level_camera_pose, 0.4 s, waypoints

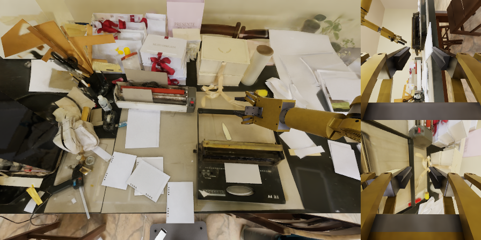R 243 497 335, -16 76 63, 3 -64 77, 43. L -39 668 -93, 60 3 80, -2 100 -3, 51. Camera 703, 3 88 48, 100 -4 0
R561624334484576563503436577043 L490667227560503580498600497051

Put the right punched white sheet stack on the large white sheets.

R561624334484576563503436577045 L491673228559504580498600497052
